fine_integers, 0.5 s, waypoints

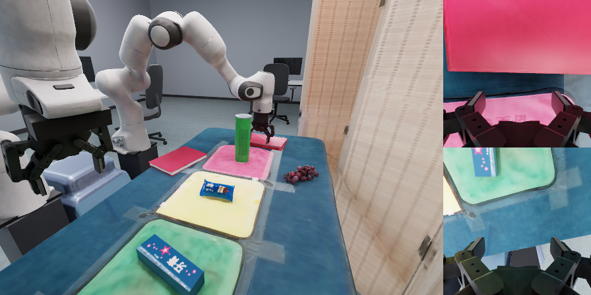R 409 -299 224, -20 5 -98, -24 -97 0, 85. L 594 473 46, -4 1 -100, 100 -7 -4, 85. Camera 786 -492 425, -35 85 -40, 93 38 0
40924,-29877,22371,-30766,3785,3227,8469,59405,47297,4579,-22703,-21226,309,8498

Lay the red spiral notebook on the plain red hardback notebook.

40934,-29885,22374,-30769,3790,3236,8465,60120,47540,1211,-23087,-21331,67,8500
